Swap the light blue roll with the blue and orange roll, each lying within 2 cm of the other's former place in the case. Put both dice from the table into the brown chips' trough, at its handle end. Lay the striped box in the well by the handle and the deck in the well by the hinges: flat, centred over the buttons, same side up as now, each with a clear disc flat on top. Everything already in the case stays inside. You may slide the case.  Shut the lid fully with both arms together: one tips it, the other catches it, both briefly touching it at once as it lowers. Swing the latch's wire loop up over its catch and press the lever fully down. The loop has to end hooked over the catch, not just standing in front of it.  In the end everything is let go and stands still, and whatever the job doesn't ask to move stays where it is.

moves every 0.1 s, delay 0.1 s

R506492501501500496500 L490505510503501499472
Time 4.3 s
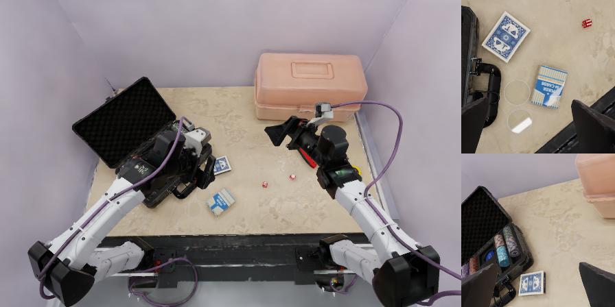C562 R535664359451518585576556532090 L476681330551571548579483441091

R512484502501499491500 L479510519507501498472
R518475503503499487500 L471513527510502497480
R515469504505498489500 L479504524511503495500
R514469503505496488500 L485496527515507494500
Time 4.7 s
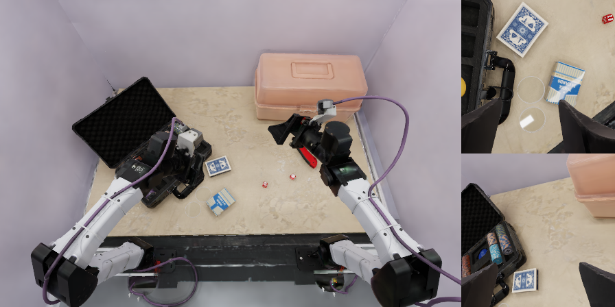C562 R540660361454522586581550531090 L466689335548572550582484445063

R514474501503496486500 L486495529517508493500
R517472502503496484500 L479499533518508493500
R512476501503496487500 L484497527515507494500
R513478500503495487500 L486496528516509494500
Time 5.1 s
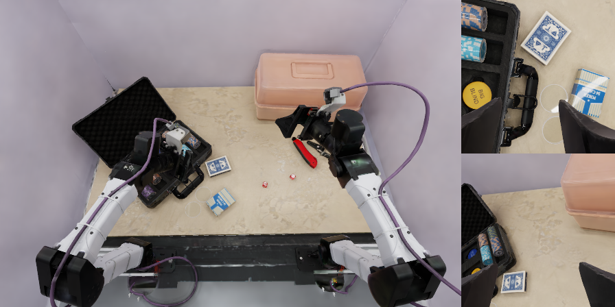C562 R544652362455525586586540533090 L458692342551566556581486443063

R514479500502495486500 L486497530517509494500
R517474502503496484500 L479504534517508494500
R513475501503496487500 L484503527514507495500
R513476500503496486500 L486500528516509495500
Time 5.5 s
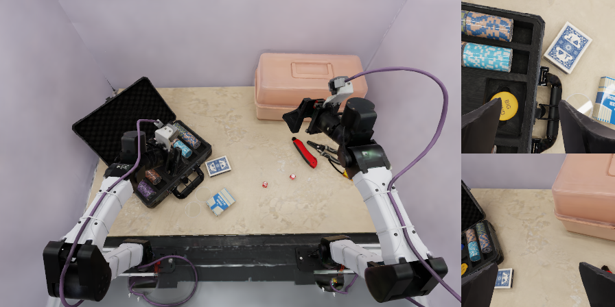C562 R549646363457529586589529535090 L450696350554559561580489441063

R514478500502496486500 L485497529517510495500
R516476501502496486500 L481499530517508495500
R514478500503496487500 L483500526515507496500
R512480499503496488500 L490501520514508496500
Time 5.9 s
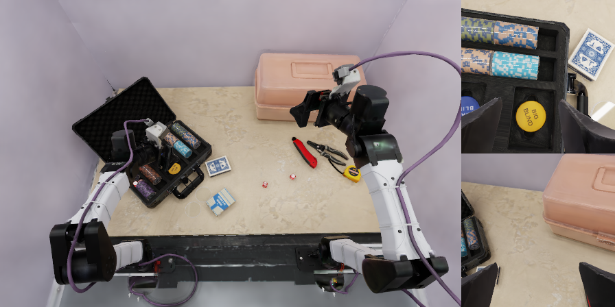C562 R554640364459532585591518537090 L443699357557551564578491438063

R510483499502495489500 L495500517513508497500
R509483500502496490500 L496502514512507497500
R508484500502496492500 L497502511510506498500
R506486498502497493500 L497500509509505498500
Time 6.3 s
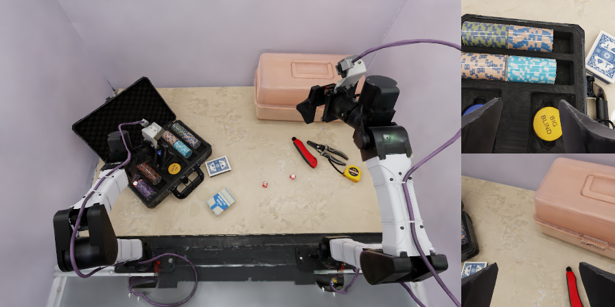C562 R557637364461535585592509539090 L440703361560546566576494435063

R505487498502497494500 L498498509509505498500
R505486499503497495500 L498499508508504498500
R505485500503497495500 L498500507507504498500
R505485500503497495500 L497501506506504498500
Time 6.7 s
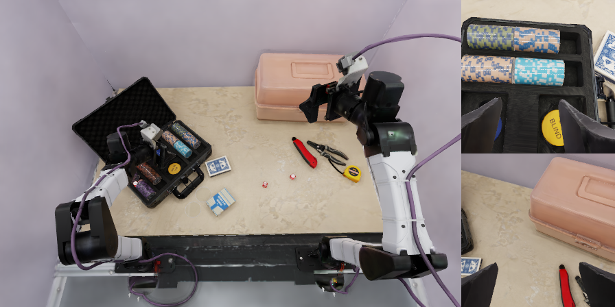C562 R558635364461537584592505540090 L439704363561543567575496434063

R503486500503497496500 L498499505506504499500
R502488499503497497500 L499497503505504499500
R501490499502498498500 L501496502505504499500
R500490500502498499500 L502495501504503498500
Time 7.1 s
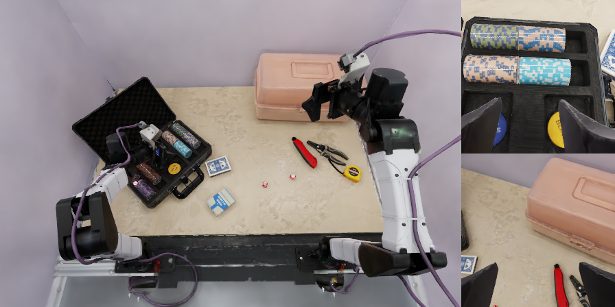C562 R559634364462538584591503540090 L438705364561542567575497433063

R500490500503498499500 L501496501504503498500
R500490500503498499500 L501496501503503498500
R500491500503498499500 L501497501503502499500
R499492500 L501498500
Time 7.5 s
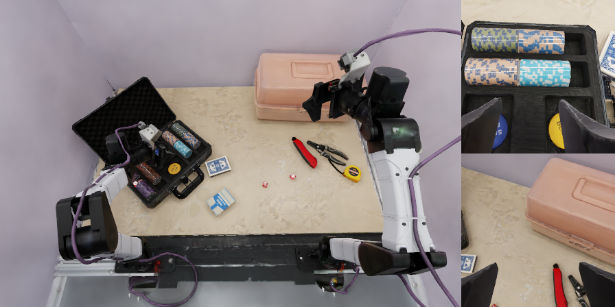C562 R559633364461537584591501541090 L438705364563540567574498432063

R499496500 L501498500
hold
hold
hold
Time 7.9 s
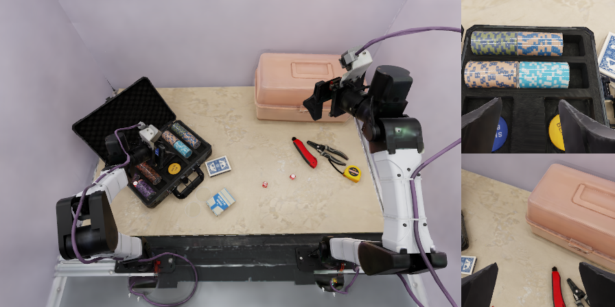C562 R559632364460536584591500542090 L439704364564539567573499432063

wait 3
L497504500
L493508500500501500500
L493515500
L496519500
L500521499
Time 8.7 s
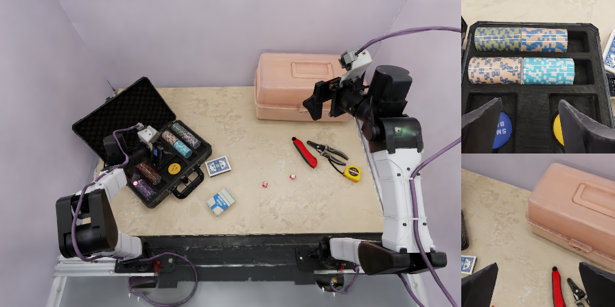C562 R559632364460537584591500542090 L436707364563539567573499432063

L502516500
L501510502
L501508502
L501508502
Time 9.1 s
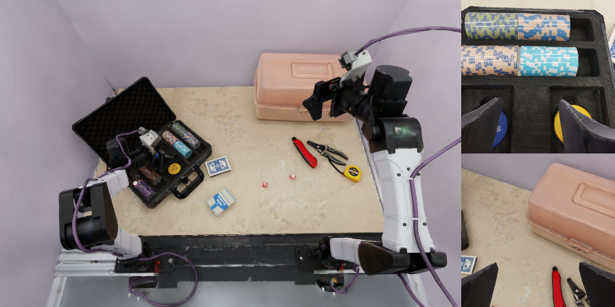C562 R559632364460537584591500542090 L437712364564539567573498431063

L501510501
L501510501
L501509501
L501505501
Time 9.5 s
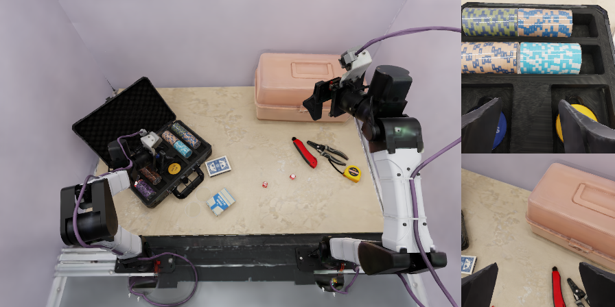C562 R559632364460537584591500542090 L437715364564539567573499431063

L501503501
hold
L501502500
L501503499
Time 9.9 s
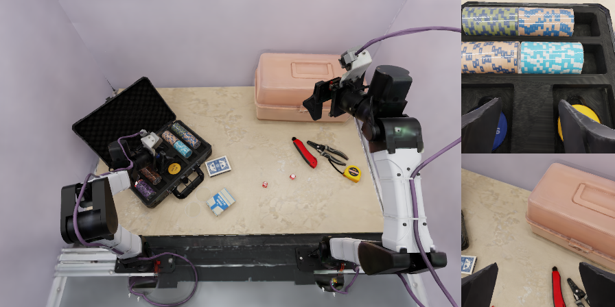C562 R559632364460537584591500542090 L437715364564538567573499431063

L501503499
L501503499
L501502499
hold
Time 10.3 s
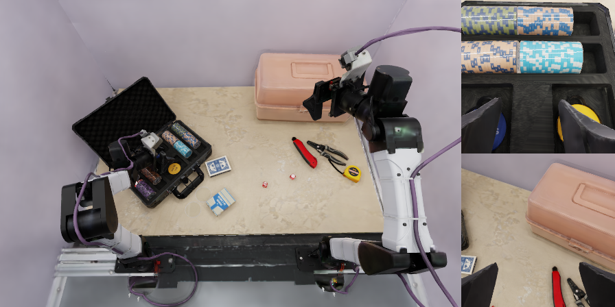C562 R559632364460537584591500542090 L437715364564539566572499431063

hold
hold
hold
L500500500499500500460
L501500500499500500460
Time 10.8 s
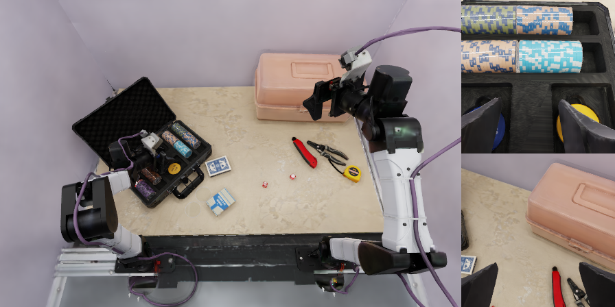C562 R559632364460537584591500542090 L437715364564539566572499431051

L501500500500500500460
L499500501500499501460
L496499503500495501460
L493500504500491501460
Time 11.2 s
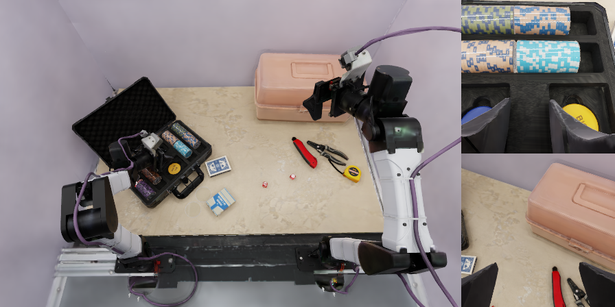C562 R559632364460537584591500542090 L437715364565538566572498430041

L491500505500487501490
L489500505500484501490
L487499505499483501490
L485499505498482501490
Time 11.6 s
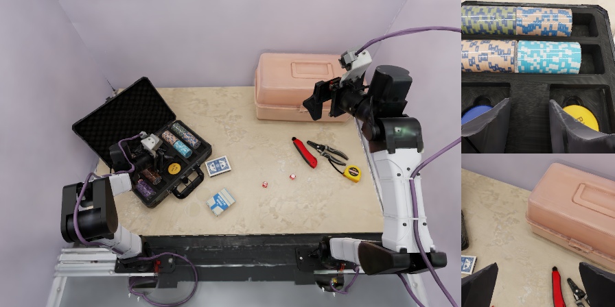C562 R559632364460537584591500542090 L437715364563536569574499433041

L486499505497484501490
L486499505497485501490
L487499505497487501490
L487499505496487501490
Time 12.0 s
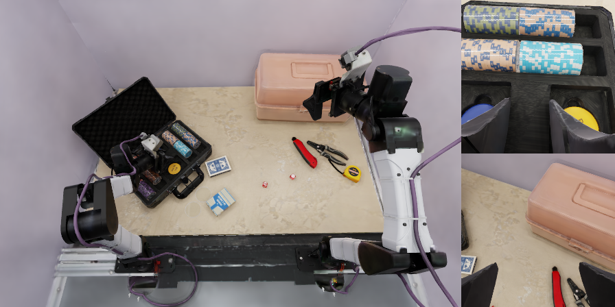C562 R559632364460537584591500542090 L437715364561536571576500435041

L487499505496487501490
L488500505497488501490
L487500505497489501490
L488500505498490500490
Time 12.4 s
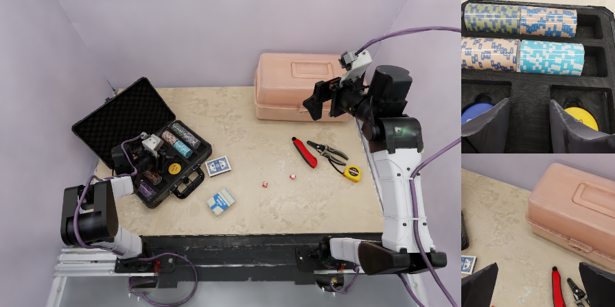C562 R559632364460537584591500542090 L437715364558537572578499438042

L488500505498492500490
L488499505499493501490
L489500505499494501490
L490500504500495501490
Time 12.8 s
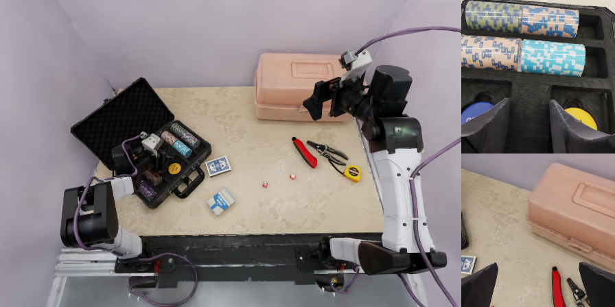C562 R559632364460537584591500542090 L437715364556538574580497441042

L491499504500496501490
L492499504501497501490
L493499503501497501490
L493499503
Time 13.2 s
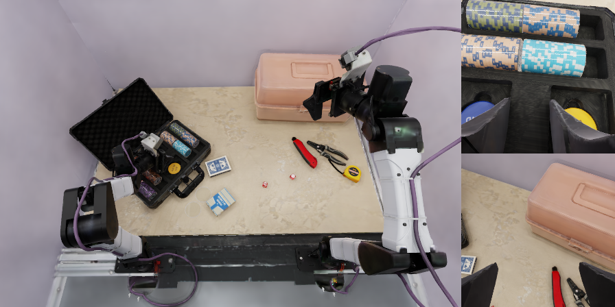C562 R559632364460537584591500542090 L436715364555539574581497442042

L494499503
L494499503
L495499503
L496500503
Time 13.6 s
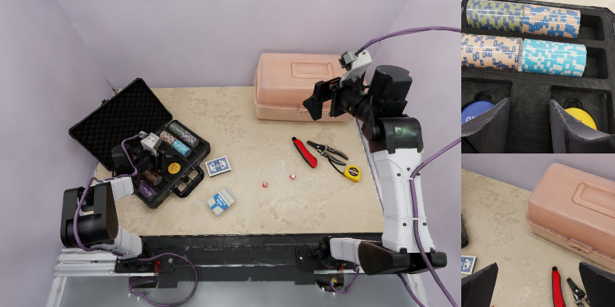C562 R559632364460537584591500542090 L436715364554539575582496443042

L497499502
L497499502
L498499502
L498500502
L498500502
L498499502
L498499502
L498499502
L498499502
L498499502
L498499502
L499500502
L498499501502498502490
L497499500502495502490
L495500500502492502490
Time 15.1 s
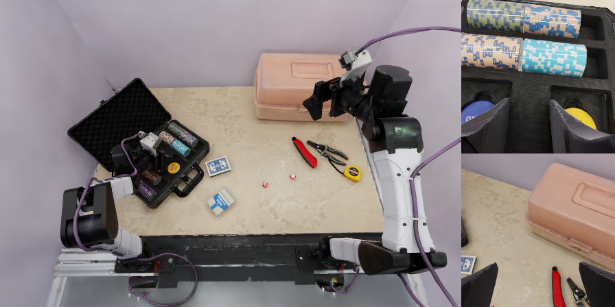C562 R559632364460537584591500542090 L435715364552539576583496445042

L495500499501489502490
L496500498501490502490
L498500498501490502490
L502500499501494502490
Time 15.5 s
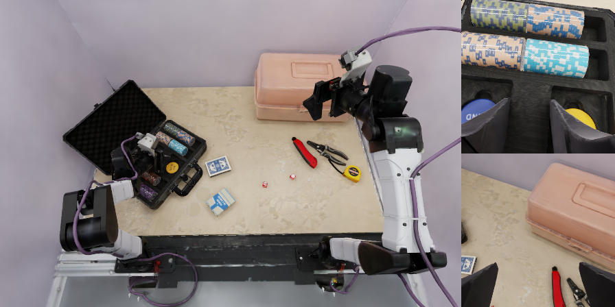C562 R559632364460537584591500542090 L432715364543539581589496454043

L505500499501497502490
L507500500
L508500499502502503490
L509500499502502503490
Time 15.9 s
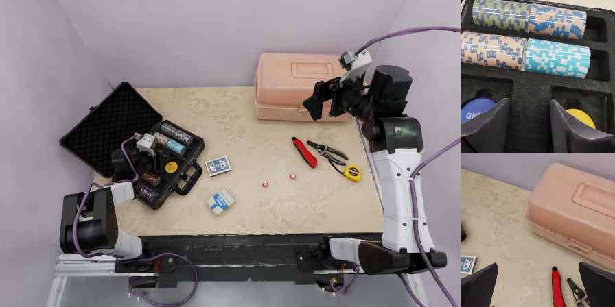C562 R559632364460537584591500542090 L431715364540539583591496458043

L509500499502502503490
L508500499501502502490
L508500499501503502490
L508500499501504501490
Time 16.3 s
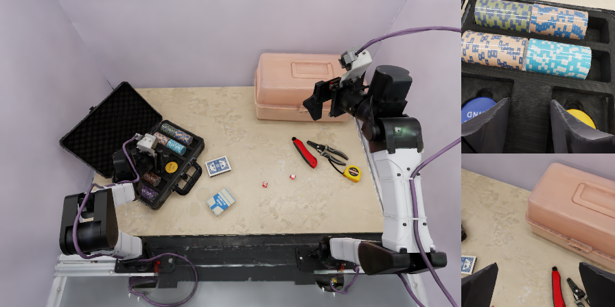C562 R559632364460537584591500542090 L431715364538539584592497460044

L507501499501504501490
L506500499501504501490
L506500500501504501490
L506500500501504501490
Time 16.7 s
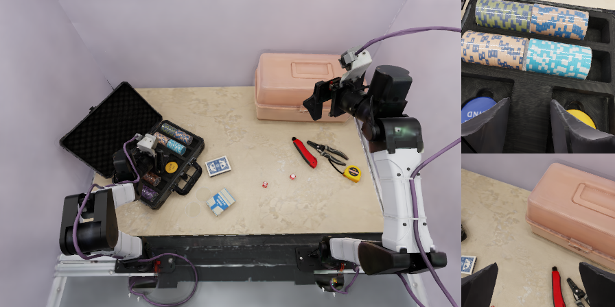C562 R559632364460537584591500542090 L431715364537539584592498460044

L505500500500504501490
L505500500500504500490
L505500500500504500490
L505500500500504500490
L505501499500504500490
L505500500500503500490
L505500500500503500490
L505500500500503500490
L508500498500503500490
L510500497500503500490
L511500497500503500490
L513501495500503500490
L514501494500504499490
L514501494500504499490
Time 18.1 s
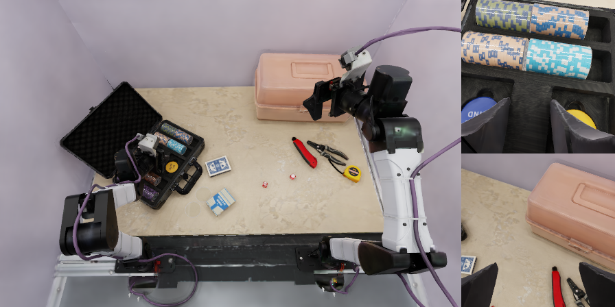C562 R559632364460537584591500542090 L431715364535540585592500462044

L513501494500505498490
L513501494500505498490
L513501493499506497490
L513501493499506497490
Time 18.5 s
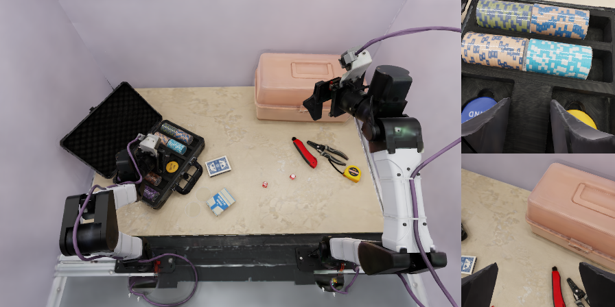C562 R559632364460537584591500542090 L432715364534540585593501462044

L513501493499506497490
L512501493499506497490
L512501494499505497490
L511501494499505497490
L511501494499505497490
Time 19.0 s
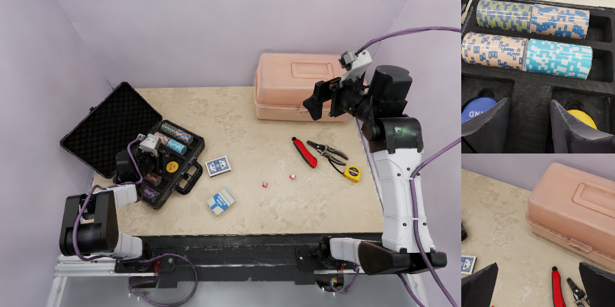C562 R559632364460537584591500542090 L432715364534539586593502462044

L510501494498505497490
L510501494498505497490
L510501494498505497490
L510501494498505497490
L510502495498504497490
L510501495498504497490
L510501495498504497490
L510502495498504497490
L509501495498504497490
L509501495498505497490
L505501497498505497519
L500502500498505497519
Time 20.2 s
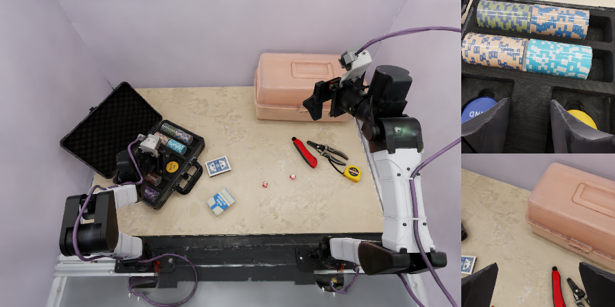C562 R559632364460537584591500542090 L432715364534539586593503462044

L501479500498505497518
L496457502
L503449501498504500500
L511452501497506502500
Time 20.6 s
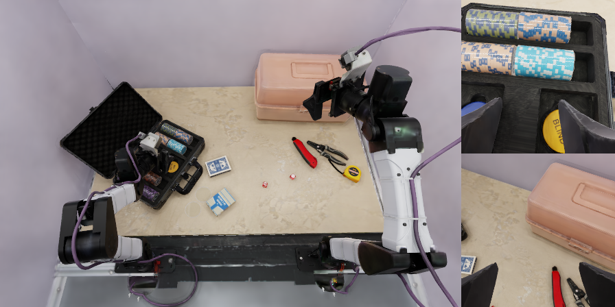C562 R559632364460537584591500542090 L435704364541536584590501456062

L523481495491511505500
L532506491486514507500
L524515491487512507500
L524513493489512508500
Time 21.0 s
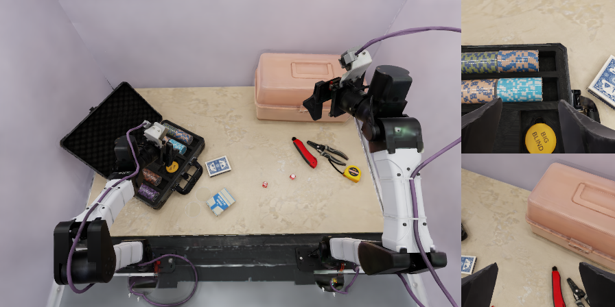C562 R559632364460537584591500542090 L447697362552541575582502442062

L525510496490513509500
L521507500492511508500
L523507500493512509500
L524509499493511509500
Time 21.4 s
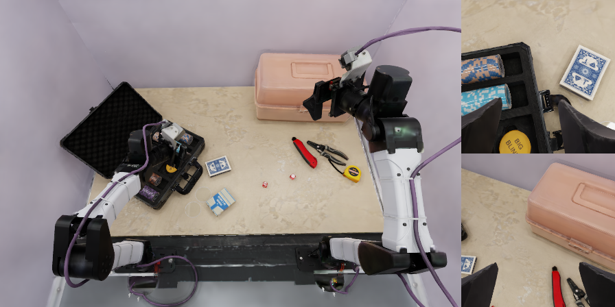C562 R559632364460537584591500542090 L458698359560548564572502431062

L524509500493511509500
L527511500493513510500
L526514501493514511500
L517514503494510509500
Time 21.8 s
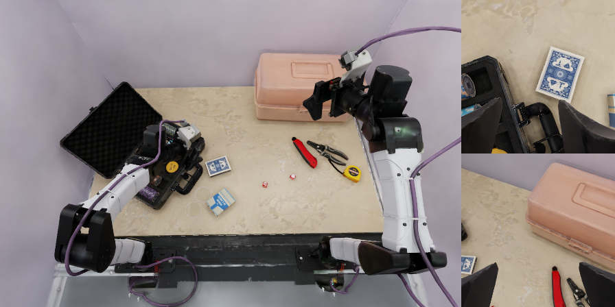C562 R559632364460537584591500542090 L471699356567555549558501419062

L516518502494511510500
L512520503494511509500
L512518505495511509500
L511518504496510508500
